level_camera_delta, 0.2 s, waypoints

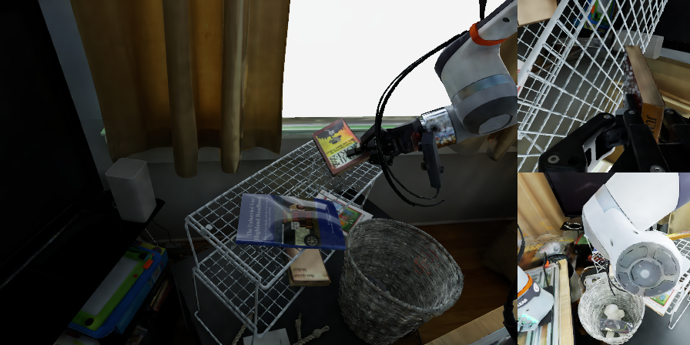R 265 394 599, -82 54 18, -56 -83 -5, 15. Camera 871, 3 61 79, 100 -5 0

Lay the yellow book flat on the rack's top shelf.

R478527505500498500485
